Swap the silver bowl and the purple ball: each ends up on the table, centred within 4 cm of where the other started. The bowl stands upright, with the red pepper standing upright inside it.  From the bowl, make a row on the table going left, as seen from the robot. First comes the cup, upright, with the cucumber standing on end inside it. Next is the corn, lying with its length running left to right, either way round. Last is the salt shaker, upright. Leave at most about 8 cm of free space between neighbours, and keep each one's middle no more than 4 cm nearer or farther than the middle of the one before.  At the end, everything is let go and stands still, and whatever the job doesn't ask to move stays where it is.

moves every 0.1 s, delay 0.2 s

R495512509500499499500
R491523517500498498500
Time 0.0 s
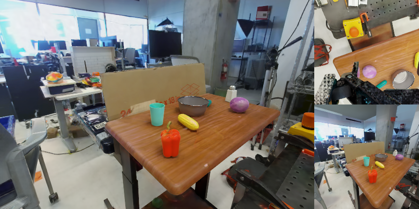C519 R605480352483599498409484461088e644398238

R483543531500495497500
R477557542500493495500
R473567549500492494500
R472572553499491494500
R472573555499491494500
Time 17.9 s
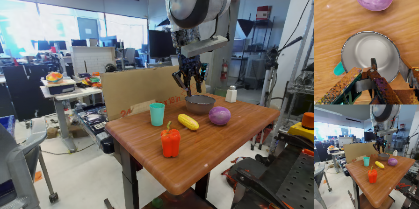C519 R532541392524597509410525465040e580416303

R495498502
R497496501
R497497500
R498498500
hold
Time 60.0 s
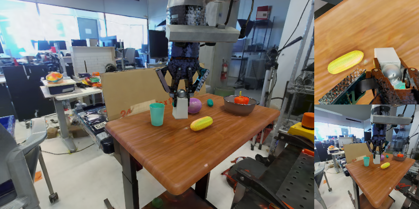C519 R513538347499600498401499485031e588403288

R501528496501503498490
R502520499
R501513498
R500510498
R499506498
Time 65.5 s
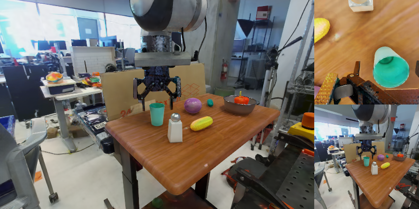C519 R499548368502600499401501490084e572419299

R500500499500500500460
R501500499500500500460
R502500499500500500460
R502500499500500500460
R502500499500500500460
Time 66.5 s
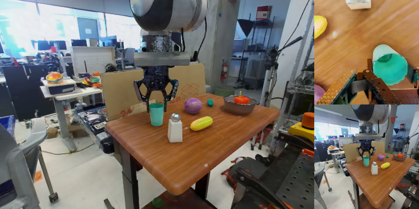C519 R498547368501600499400501490050e572419299

R502500499
R505486499
R509471500
R530459503500503499490
R550449506500506499490
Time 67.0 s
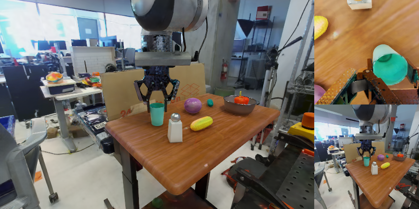C519 R499546368500600500400500490050e575417299

R573452508500509498490
R588459507499510498490
R596472505499511498490
R597482504499511498490
R592496504500511498490
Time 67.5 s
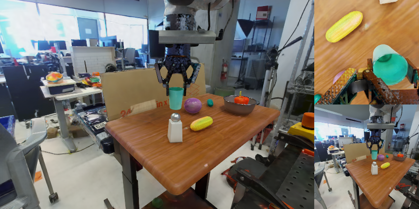C519 R521533374500600499400500501050e586407296

R585506505502510499490
R567520504502508499490
R551529503502506499490
R529530503502503499490
R513529504
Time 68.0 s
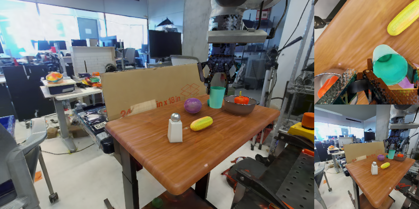C519 R553537375501600498401501515050e598401294

R502522506
R497517508
R495512509
R495510509
R495506509
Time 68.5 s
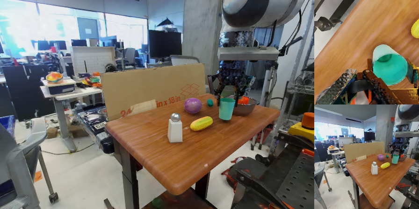C519 R557546374501600499401502516050e597402296

R495504509
R495502509
R494501509
R495500509
R495501508
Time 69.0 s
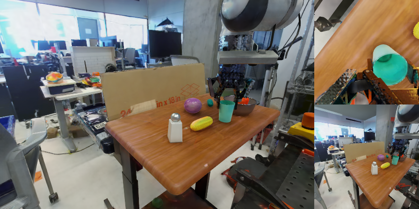C519 R557547374501600499401501516050e595403297

R496501507
R497501505
R499501503
hold
hold
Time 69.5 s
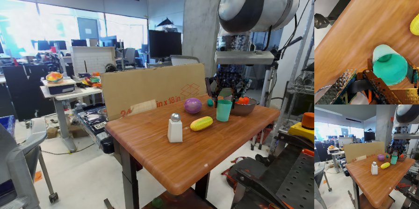C519 R556547376501600500401501516050e595404298

R501500498
R501499498
R501499498
R501499498
R501499498
R501499498
R501499498
R501499498
R501499498
R501499498
R501499498
R501499498
R500499498
hold
R500499498500500500529
R500498499500500500529
R500486501499500500529
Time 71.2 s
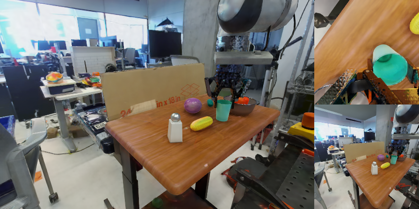C519 R556547377501600499401501516050e595404298

R500473503499500501522
R500465518496501502491
R502462533492502502482
R505472554487503503478
R505484568484504503484
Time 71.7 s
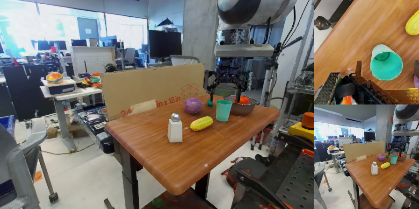C519 R556540377500600494401501516074e596404299

R504502579482504504494
R501518584480503503500
R497533584480503503500
R494540581481502502500
R490535568488501502500
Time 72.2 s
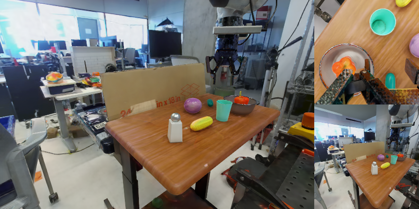C519 R561533397493595470403500522058e596415313

R485529567495500502500
R481521563498500502500
R485516542
R491517528
R494516518
